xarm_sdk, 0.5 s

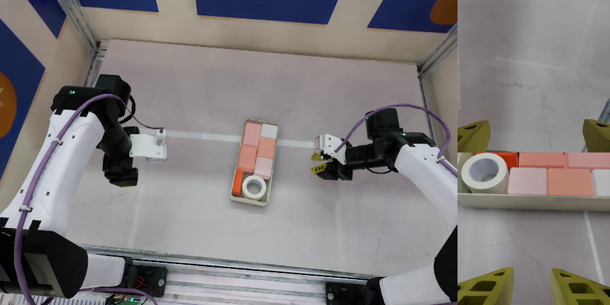R 322 -161 93, 6 70 -71, 100 -9 -1, 26. L 258 302 157, -5 -2 -100, -98 -19 6, 71. Camera 40 59 802, 38 2 -92, 8 -100 1
right.set_servo_cartesian([321.7, -160.8, 93.1, -179.6, -44.7, 84.4])
right.set_gripper_position(239)
left.set_servo_cartesian([257.9, 301.9, 157.4, 176.7, -0.7, -78.8])
left.set_gripper_position(648)

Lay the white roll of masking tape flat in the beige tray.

right.set_servo_cartesian([324.0, -161.7, 99.0, -179.2, -49.6, 81.0])
right.set_gripper_position(229)
left.set_servo_cartesian([257.8, 301.9, 157.4, 176.7, -0.7, -78.8])
left.set_gripper_position(654)
